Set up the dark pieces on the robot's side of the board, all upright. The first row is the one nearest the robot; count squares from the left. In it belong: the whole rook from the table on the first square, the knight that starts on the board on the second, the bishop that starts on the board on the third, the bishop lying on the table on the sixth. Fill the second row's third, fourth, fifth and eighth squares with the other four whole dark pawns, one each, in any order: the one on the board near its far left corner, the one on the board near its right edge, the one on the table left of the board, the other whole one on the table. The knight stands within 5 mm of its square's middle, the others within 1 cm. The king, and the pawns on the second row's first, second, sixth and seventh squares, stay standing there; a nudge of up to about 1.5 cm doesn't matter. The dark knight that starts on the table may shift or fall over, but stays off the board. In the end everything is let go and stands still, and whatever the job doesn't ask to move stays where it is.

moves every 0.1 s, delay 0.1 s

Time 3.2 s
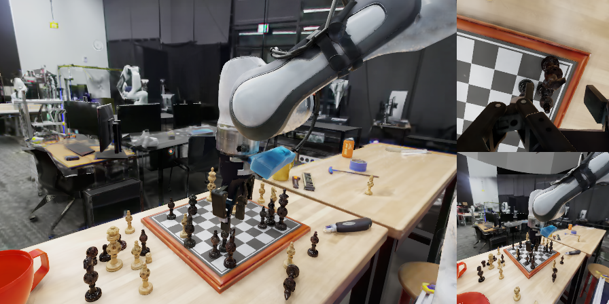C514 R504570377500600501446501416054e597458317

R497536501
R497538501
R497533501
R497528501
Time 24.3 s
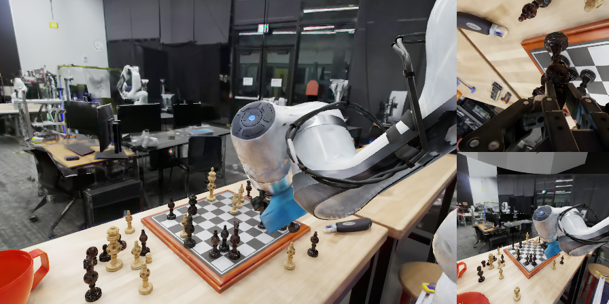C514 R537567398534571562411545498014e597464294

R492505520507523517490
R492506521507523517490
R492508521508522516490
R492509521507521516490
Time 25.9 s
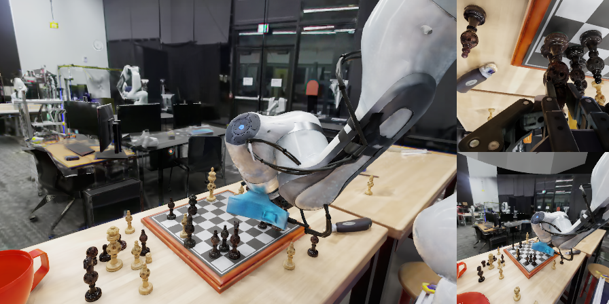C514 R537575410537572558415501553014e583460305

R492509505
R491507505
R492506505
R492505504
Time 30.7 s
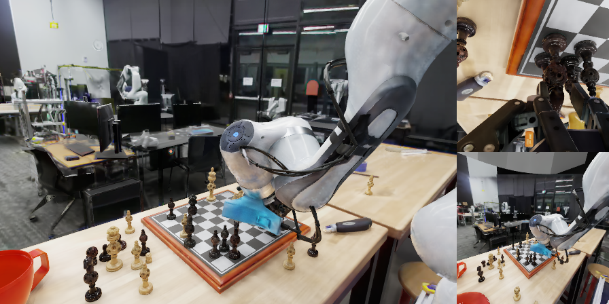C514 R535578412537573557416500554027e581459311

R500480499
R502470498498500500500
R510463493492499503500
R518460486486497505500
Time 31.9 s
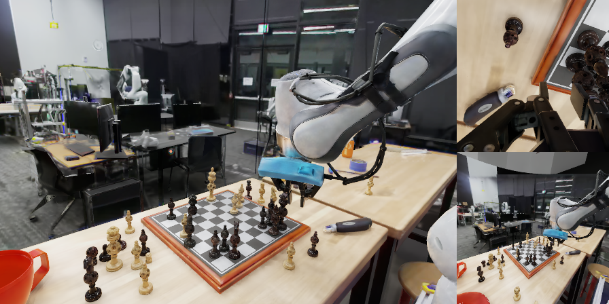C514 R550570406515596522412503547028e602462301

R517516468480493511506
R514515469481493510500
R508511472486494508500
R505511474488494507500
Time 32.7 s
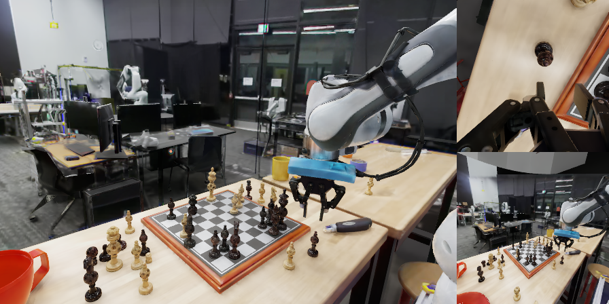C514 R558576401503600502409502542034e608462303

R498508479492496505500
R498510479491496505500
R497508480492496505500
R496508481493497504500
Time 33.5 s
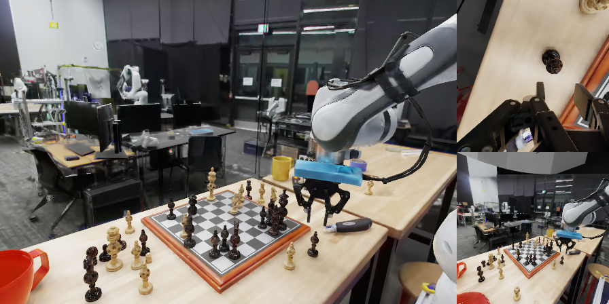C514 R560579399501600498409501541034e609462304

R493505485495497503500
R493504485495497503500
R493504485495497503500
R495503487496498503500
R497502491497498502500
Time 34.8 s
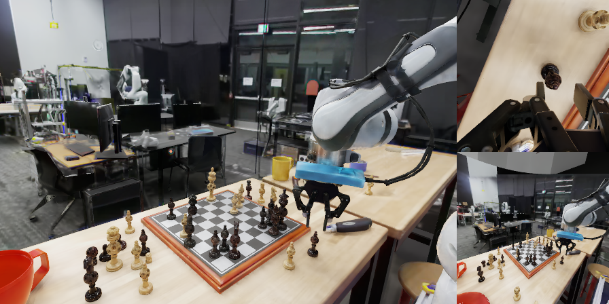C514 R558580395498600494408500538034e611462305

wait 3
R501504501
R502507502
R502512502
R501517503
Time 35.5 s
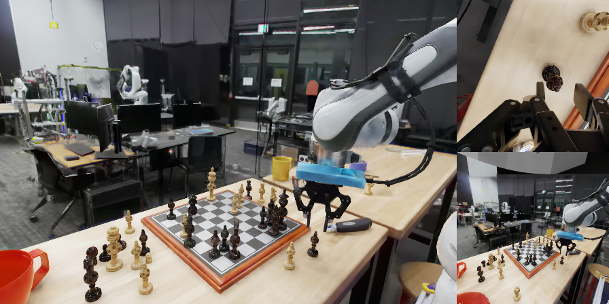C514 R559581394498600493408500538034e611462305

R500517505
R499515507
R499511507
R498508508
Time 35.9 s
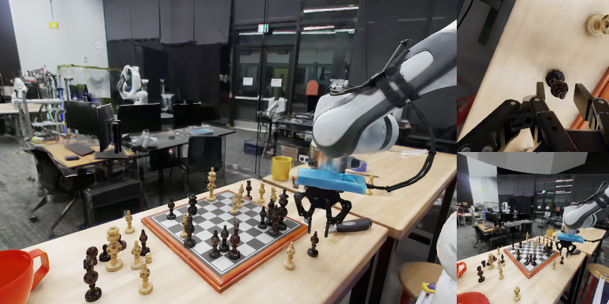C514 R559584394498600492408501538034e610461306

R498506508
R498505508
R498505507
R498505507
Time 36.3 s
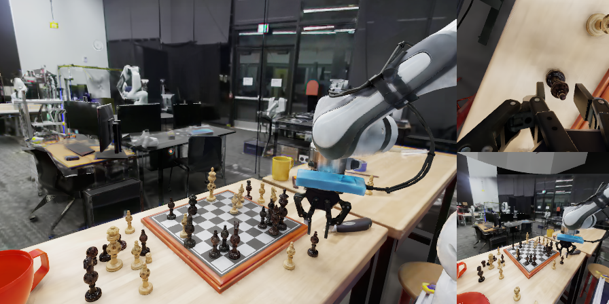C514 R559584394498600493408501538034e609461307

R499504506502500500466
R500503504501500500466
R500502502501500500468
R501500501500500500478
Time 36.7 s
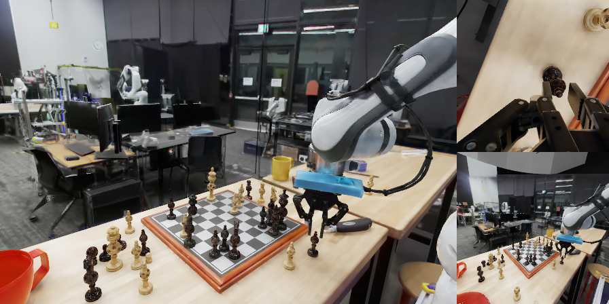C514 R559586395497600494408500538012e609461308

R501499501500500500488
R501499500500500500490
R501499500500500500490
R501499500500500500490
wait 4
R501495500
R500491500
R499480501
R497469501500501499490
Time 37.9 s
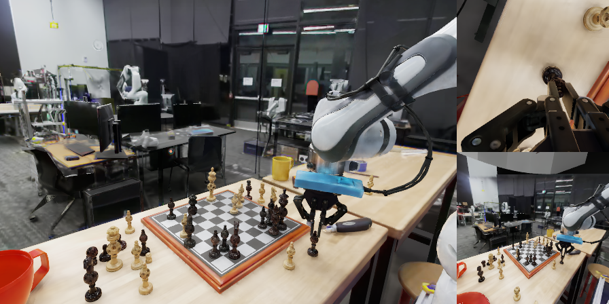C514 R558585396497600494408499538009e609461308

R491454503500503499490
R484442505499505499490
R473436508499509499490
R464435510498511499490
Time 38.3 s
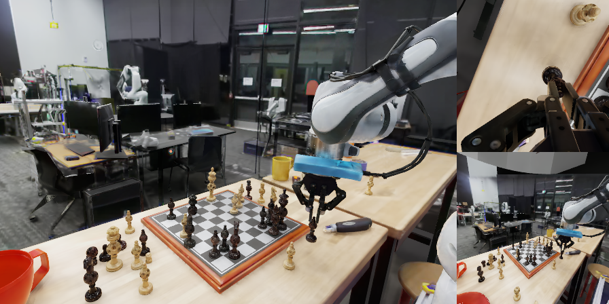C514 R556572399496600496408498540009e611462304

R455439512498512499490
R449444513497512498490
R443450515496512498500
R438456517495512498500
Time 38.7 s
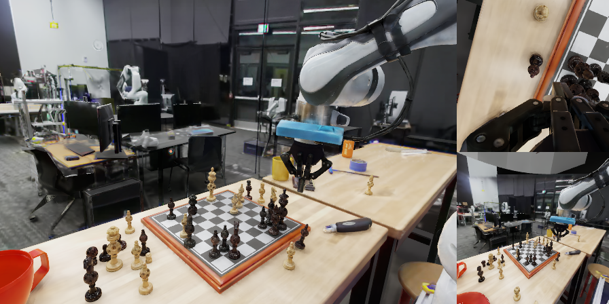C514 R546556403495600499412496548000e610462304

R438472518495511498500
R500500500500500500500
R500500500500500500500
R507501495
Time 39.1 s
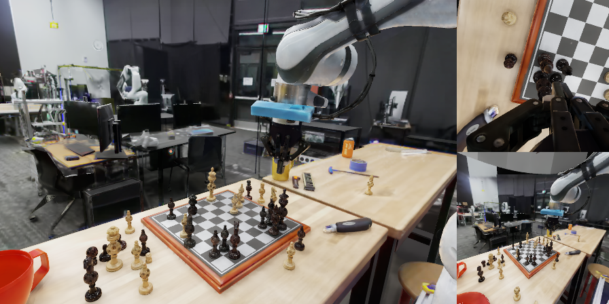C514 R537549408495600498415497553000e604460310

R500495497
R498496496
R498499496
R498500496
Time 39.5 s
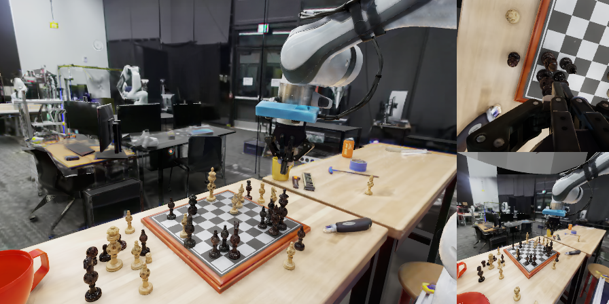C514 R537548408494600499416496553000e605460309

R498500496
R498500496
R499503496
R501506496
R506515495501499499514
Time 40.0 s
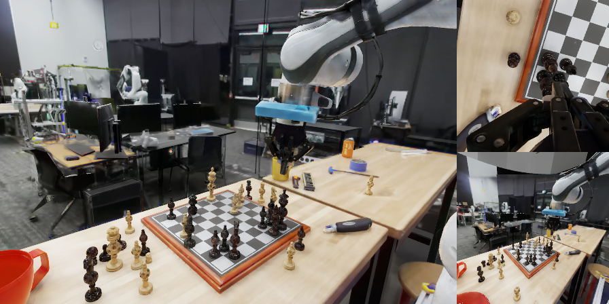C514 R537548407495600499415496553000e606460308

R510522495501498499510
R516531494501495499517
R520538493501493498508
R518532495501494499507
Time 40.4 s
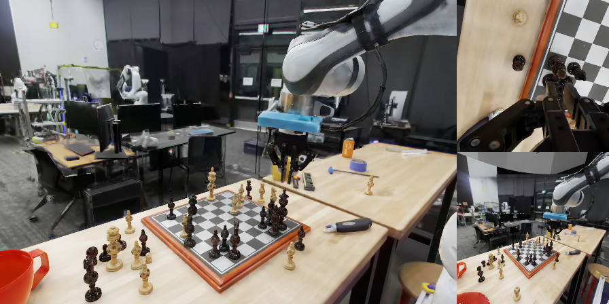C514 R540556405496600499413497550014e606460308

R519533495502494499514
R520532496502493499508
R516524498502495499507
R516524498501495499505
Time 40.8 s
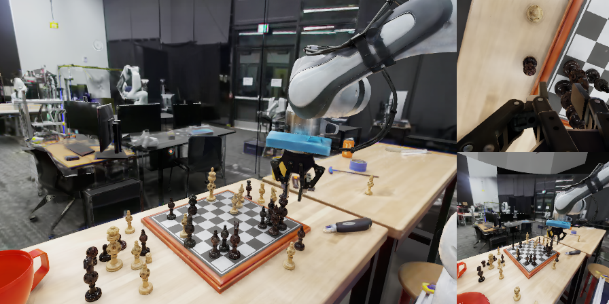C514 R545566403498600499410499545028e607460307

R514521499501496499506
R512519500501496500505
R511518501501497500500
R510516501501497500500
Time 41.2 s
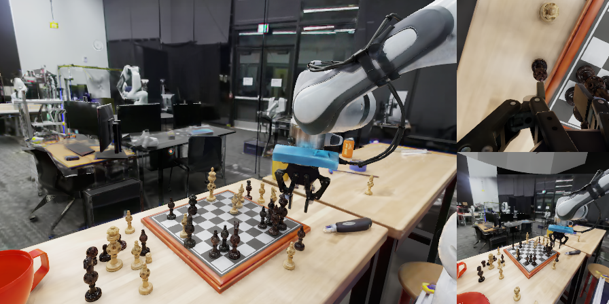C514 R548572401499600500409499541033e607461307

R509514502
R507512503
R506510504501498500500
R506510505
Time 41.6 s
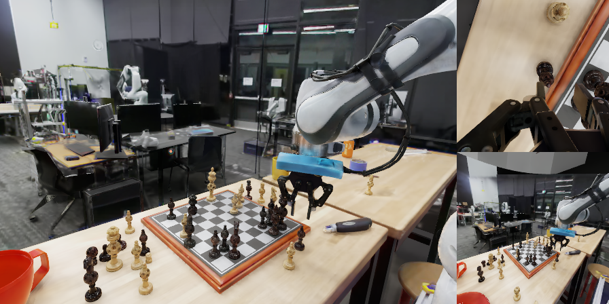C514 R549576400499600500408499540033e607461308

R506511505
R505509505
R504508505
R504508506
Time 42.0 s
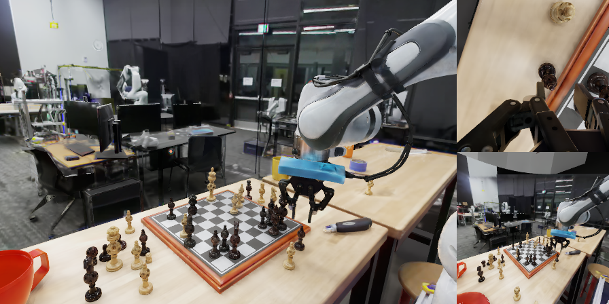C514 R550577400499600501408499539033e607460308

R504506506
R504505506
R503504506
R503503507
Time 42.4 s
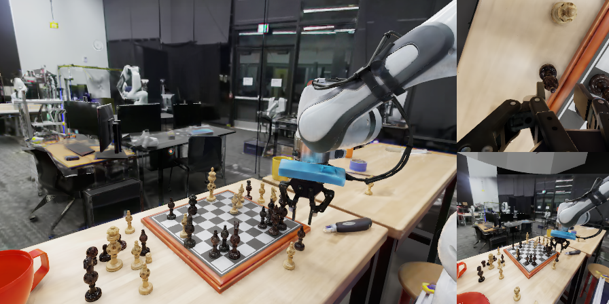C514 R550578400499600501408499539033e607460308

R503503507
R503502506
R502501504
R500500503
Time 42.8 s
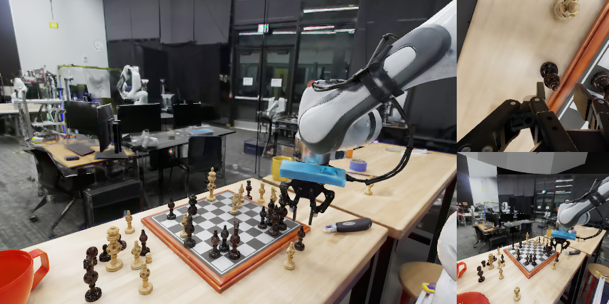C514 R551579401499600501408499539033e606460309

R499499502
R499498502
R499498502
R499498501
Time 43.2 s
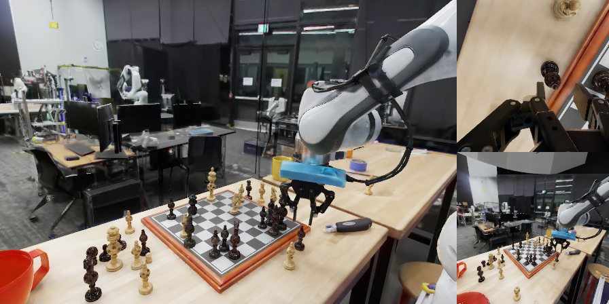C514 R551579401499600501408499539033e606460309

hold
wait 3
R501504499
R502508500
R502514500
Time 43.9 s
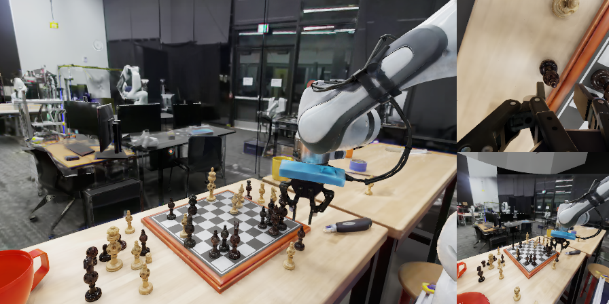C514 R551580402499600501408499539033e605460310

R501518501
R501518501
R501516500
R501511499
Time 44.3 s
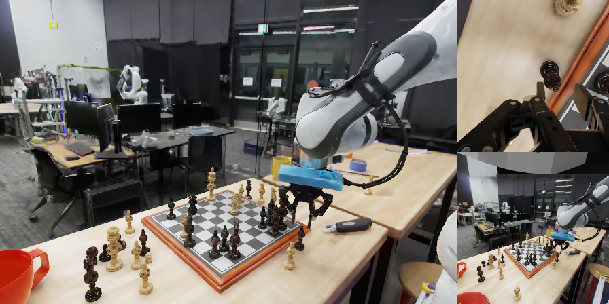C514 R551584402500600500408500539033e603459313

R501507498
R501504498
R501503498
R502503497
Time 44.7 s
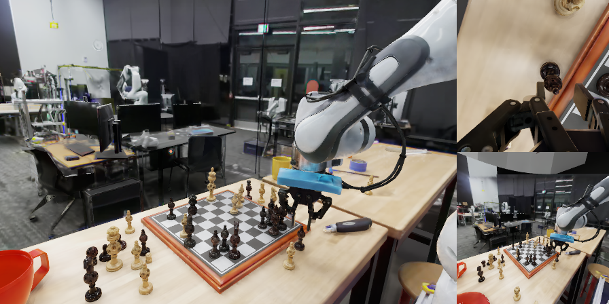C514 R551585403500600500408500539033e602459315

R502502497
R501500498501500500466
R501499499501500500466
R500498499501500500469
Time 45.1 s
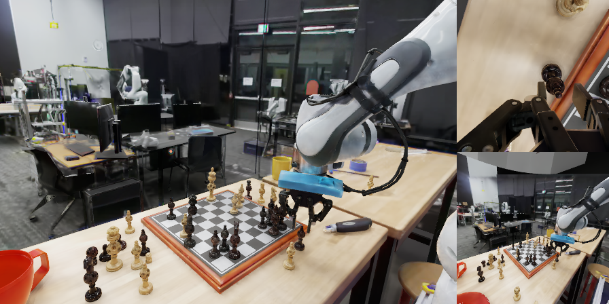C514 R551586402500600501408499538026e602459314

R500498499500500500479
R500498499500500500489
R500499499500500500491
R500499499500500499491
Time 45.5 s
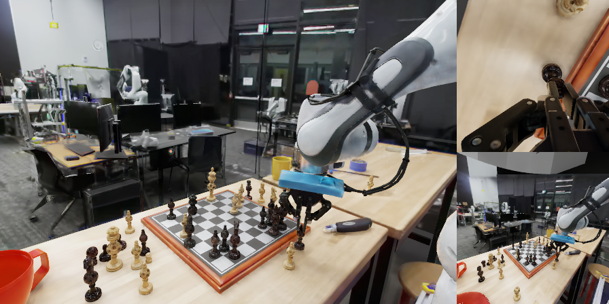C514 R551585402499600501408499538009e603459314

R500500499500500499491
hold
hold
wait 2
R501496500
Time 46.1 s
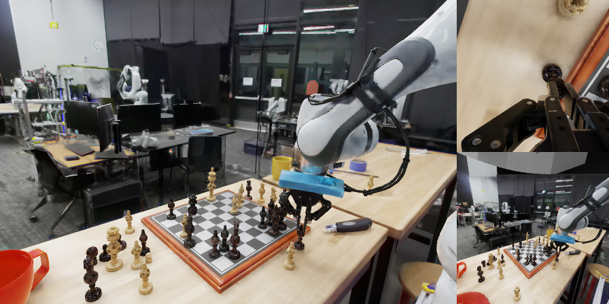C514 R551585402500600502407499538009e603459313

R501492500
R501479500
R501468499
R499449500
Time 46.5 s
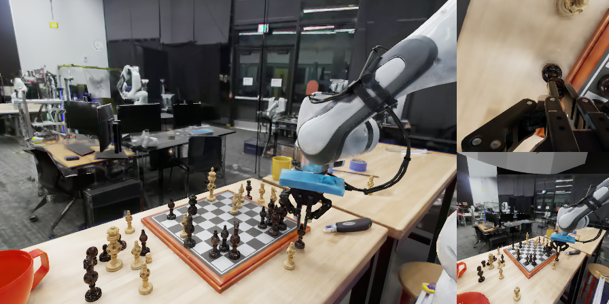C514 R551583402500600502407499538009e605460311

R497436501499502500491
R489426503499504500491
R481422505499506500491
R465429509499508501491
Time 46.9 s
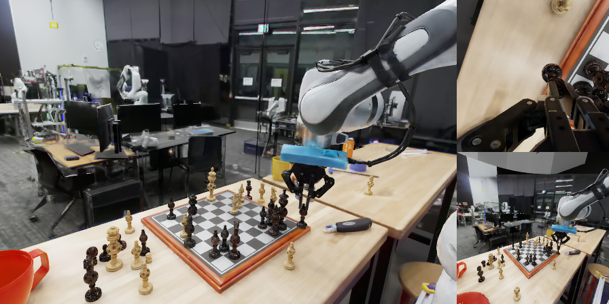C514 R550564403501600503408499539009e608462304

R452438511498509501491
R444458513496508501491
R441475514495507501491
R440488515494506500491
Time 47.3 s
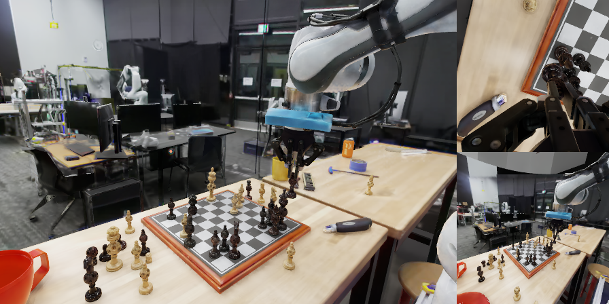C514 R539547406500600506411497546009e607461304

R454497512494505500491
R458511510494505500491
R461523509494505501491
R461529508495505502491
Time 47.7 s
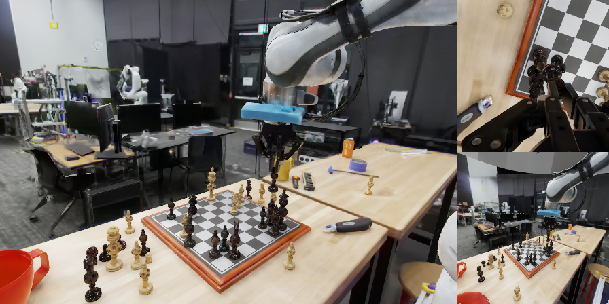C514 R530549409502600504414499550009e600459312

R465538508496504502491
R470544507497503502491
R476539505497503503491
R481541503498502503491
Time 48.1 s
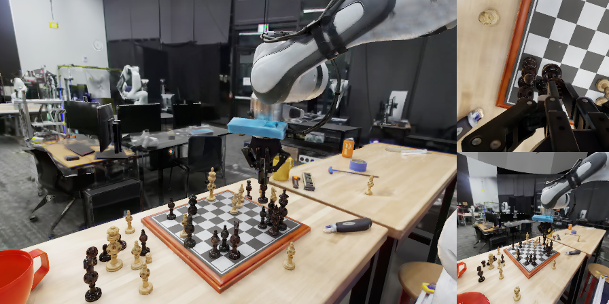C514 R524558411502600503415501552009e595458319

R485539501498502503491
R487533499498502503491
R489530498499502503491
R489526498499501503491
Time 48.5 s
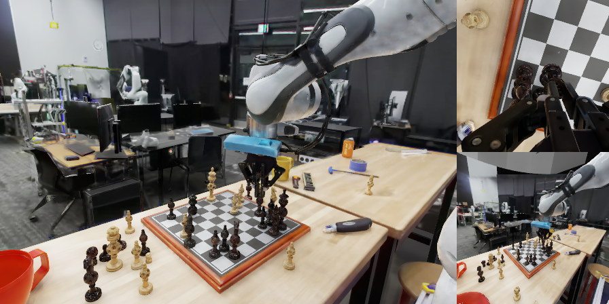C514 R523568412502600502415501553009e591457324

R489523498
R489519498
R489516498
R490515499
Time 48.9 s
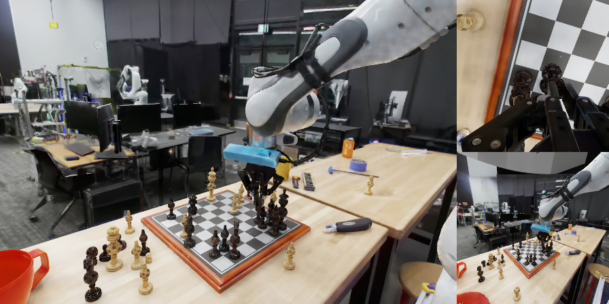C514 R523573412502600502415501553009e590457326

R490514499
R490515499
R490514499
R491513499
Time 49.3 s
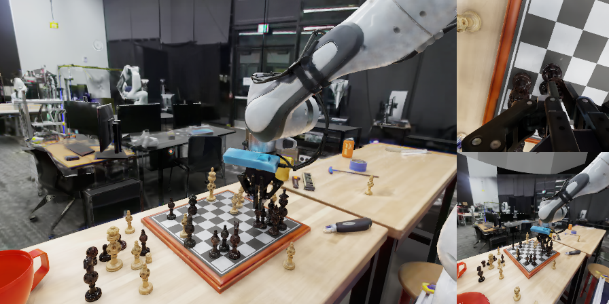C514 R522577412502600502415500553009e589458328

R491510499
R491508499
R491506499
R491506499
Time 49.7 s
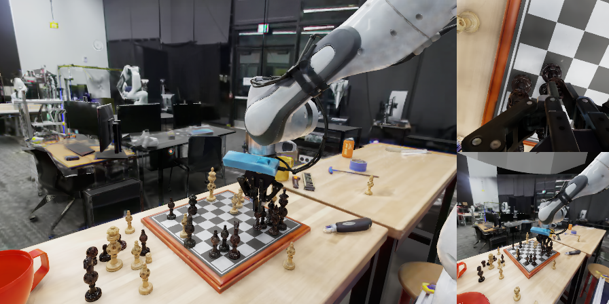C514 R522578412502600502415500553009e588458329

R491505499
R491505498
R492505498
R493504498
R496502499
